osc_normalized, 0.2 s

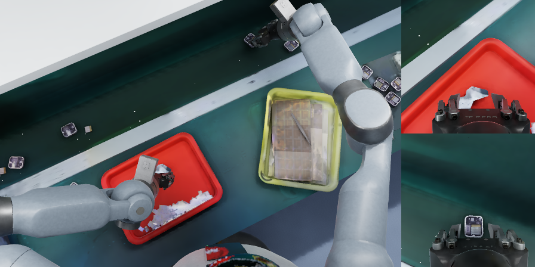R 767 -211 42, 38 33 -86, 65 -76 0, 50. L 351 136 50, 40 -16 -90, -38 -93 -1, 59. Camera 123 40 1197, 28 -3 -96, -11 -99 0

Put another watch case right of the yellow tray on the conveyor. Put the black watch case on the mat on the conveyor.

[-0.001, -0.001, 0.003, 0.000, 0.000, 0.000, 0.02, 0.000, -0.002, 0.004, 0.000, 0.000, 0.000, -0.15]
